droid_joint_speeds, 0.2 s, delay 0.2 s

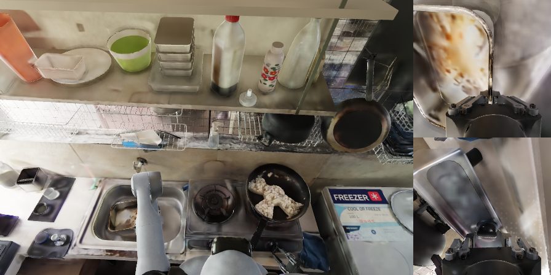R joints -64 -9 -55 116 161 -23 -64, 235 -290 78, 77 57 -29, -55 37 -74, 44. L joints 139 73 -21 -100 -93 24 -19, 363 500 -88, 13 54 -83, -94 -21 -28, 7. Camera -84 54 1257, 67 2 -74, 5 -100 1

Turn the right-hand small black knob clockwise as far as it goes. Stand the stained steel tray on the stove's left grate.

[0.01, -0.05, 0.03, 0.01, -0.05, 0.05, 0.06, 0.47, -0.49, -0.14, 0.28, -0.44, 0.72, -0.08, -0.03, 1.00]
